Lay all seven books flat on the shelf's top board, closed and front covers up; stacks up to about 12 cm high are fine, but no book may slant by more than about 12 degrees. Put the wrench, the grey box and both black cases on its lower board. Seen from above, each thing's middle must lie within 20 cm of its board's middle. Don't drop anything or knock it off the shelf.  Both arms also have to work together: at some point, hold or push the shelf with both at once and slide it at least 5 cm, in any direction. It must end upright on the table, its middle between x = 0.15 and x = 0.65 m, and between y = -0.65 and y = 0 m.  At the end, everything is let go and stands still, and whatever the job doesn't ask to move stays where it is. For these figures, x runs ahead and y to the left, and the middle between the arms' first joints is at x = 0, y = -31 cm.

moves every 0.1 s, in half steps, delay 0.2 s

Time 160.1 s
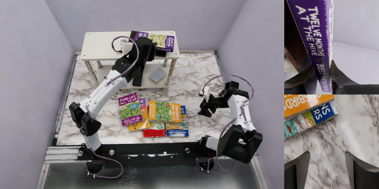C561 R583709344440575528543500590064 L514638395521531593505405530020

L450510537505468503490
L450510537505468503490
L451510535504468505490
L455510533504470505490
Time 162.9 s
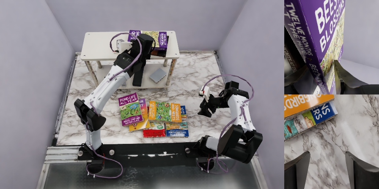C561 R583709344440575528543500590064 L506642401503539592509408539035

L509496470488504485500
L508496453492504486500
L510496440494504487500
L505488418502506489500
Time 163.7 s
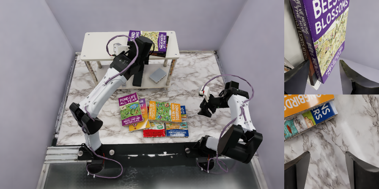C561 R583709344440575528543500590064 L504642391502543590508410543051

L462452448516530482508
L470440469514528478506
L471452475508532479507
L479472473505538482507
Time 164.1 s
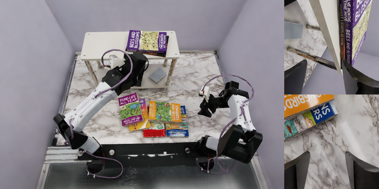C561 R583709344440575528543500590064 L497649378506546589519412544060

L479494470500542486506
L475498465500544488508
L479490463503546488507
L481496459503548488505
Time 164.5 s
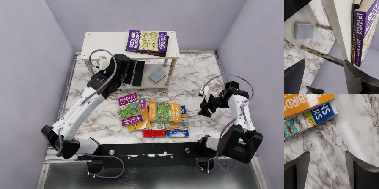C561 R583709344440575528543500590064 L486654374514551585525415547068

L499482471507540485500
L502488471507540485514
L502494468508542488514
L485508464506542490510
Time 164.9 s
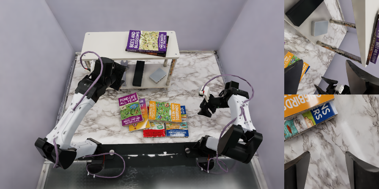C561 R583709344440575528543500590064 L477660369523557579533419549075

L493490474510536488500
L498490473511538486500
L501498472511542486500
L490514467508542488500
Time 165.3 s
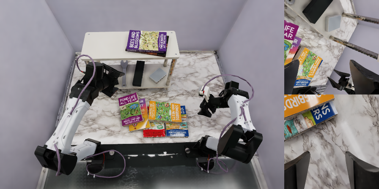C561 R583709344440575528543500590064 L470668364530562572541423549087

L498498477510536488500
L502496475514540485500
L503504473515542484500
L490520470514544483500
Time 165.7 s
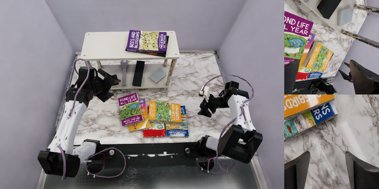C561 R583709344440575528543500590064 L464677360538566565547426548087

L500502481515538484500
L505502482517542480500
L507510481518546479500
L497532479516548475500
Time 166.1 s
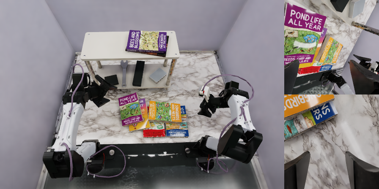C561 R583709344440575528543500590064 L458685355546566559551426544087

L497544479517550470500
L503544481519552467500
L511530483521548466500
L519528486525548461500
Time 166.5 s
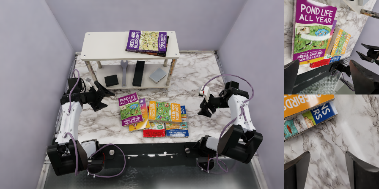C561 R583709344440575528543500590064 L454696350559564549553424537087

L522526488526544460500
L523524491525540461500
L525516494524532463500
L526500500524526466500
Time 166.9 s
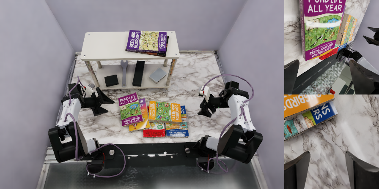C561 R583709344440575528543500590064 L454708345573557537550418527087

L524492503521520466500
L521488508519516470500
L520486510517512470500
L520482510515508472500
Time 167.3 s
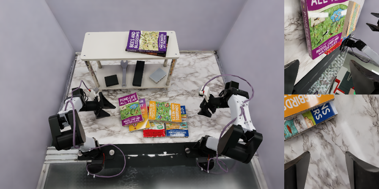C561 R583709344440575528543500590064 L456714342582550528547414519087

L521482511513508473500
L520482513513506473500
L519482515512506474500
L518478516512504474500
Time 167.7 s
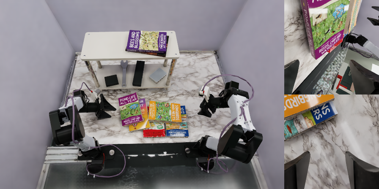C561 R583709344440575528543500590064 L457717341585547525544412515087

L516474520512502477500
L515470521512500477500
L515468521511500479500
L515468521510500478500
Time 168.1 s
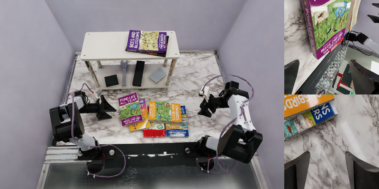C561 R583709344440575528543500590064 L457719340586545523543411514087

L515468521510500478500
L513468520508500479500
L510470518509500482500
L505472518509498487500
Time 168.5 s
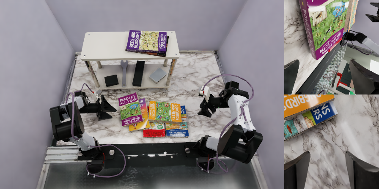C561 R583709344440575528543500590064 L458718340588542524540409513087

L503478514506498490500
L501484513503498495500
L500490507
L500496504
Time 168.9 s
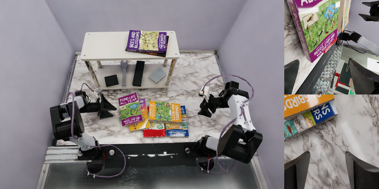C561 R583709344440575528543500590064 L459716342590536525534407510087

hold
hold
hold
L513512499499504502500
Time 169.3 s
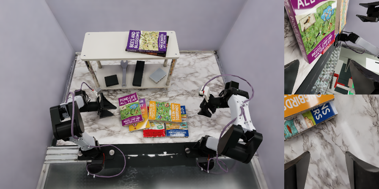C561 R583709344440575528543500590064 L459715343590535526533406511087

L527524498499506502500
L537536498499510502500
L542546494496508500500
L541552491493506500500
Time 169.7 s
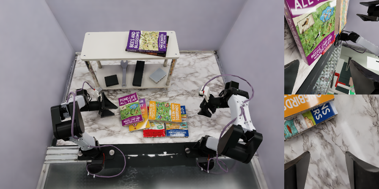C561 R583709344440575528543500590064 L461715344591535524534406508087

L540554492490506501500
L533542497493504500500
L523530501
L524518499496496502500
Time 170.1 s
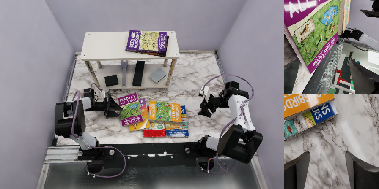C561 R583709344440575528543500590064 L468720343592534517534406507087

L530510498495496504500
L539504499
L538498503501496506500
L522510507503494507500
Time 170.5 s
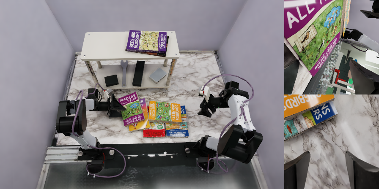C561 R583709344440575528543500590064 L473721343593533515532406510087

L506522506503492507500
L498530503502494504500
L494540501501494506500
L506538502501496506500
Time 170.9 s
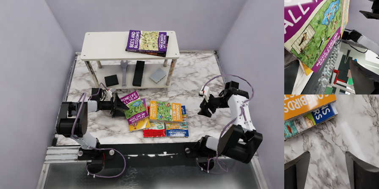C561 R583709344440575528543500590064 L477720344593534515532406510087

L518532502501496506500
L528526501501496506500
L533524504503496507500
L532524509502494508500
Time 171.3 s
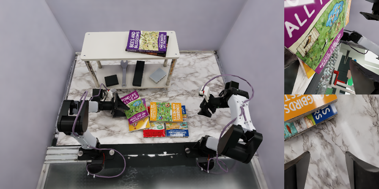C561 R583709344440575528543500590064 L478722345593533515532406510087

L531526510501492510500
L522522507499492509460
L508520505499490509460
L498520506499490509460
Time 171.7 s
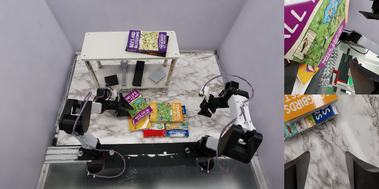C561 R583709344440575528543500590064 L484722345594532513531405508082

L494518506502490508460
L494518506502492508460
L494518506505492508470
L495508504502492508493
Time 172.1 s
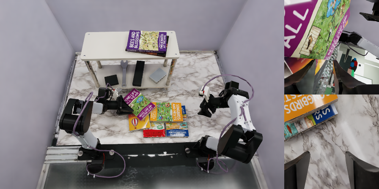C561 R583709344440575528543500590064 L485722345593533514532406510018

L498500503502492508500
L499464502503494507500
L500428500501494506500
L499400502501494506500
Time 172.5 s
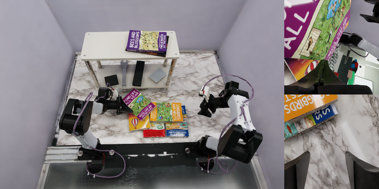C561 R583709344440575528543500590064 L485722346593534515533406510000

L500388507501494506500
L500392504496496507500
L499400497490496505500
L499438494487496506500
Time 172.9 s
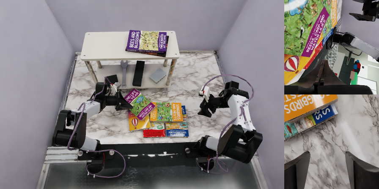C561 R583709344440575528543500590064 L486706347593532517532405504000

L497472493488496507500
L495500492488496507500
L496506495491496506500
L496504502497496505500
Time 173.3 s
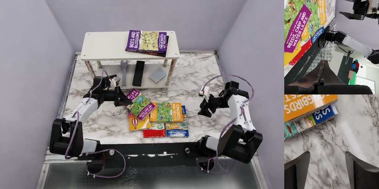C561 R583709344440575528543500590064 L486695347593533516532406507000

L497502505501496506500
L498500506502496504500
L498498506
L500496504
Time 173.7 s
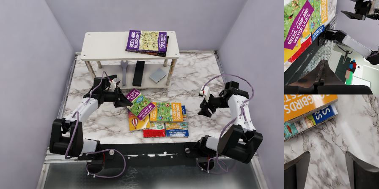C561 R583709344440575528543500590064 L486696346592535516534407511000

L501494503
L499494502
L500496500
hold
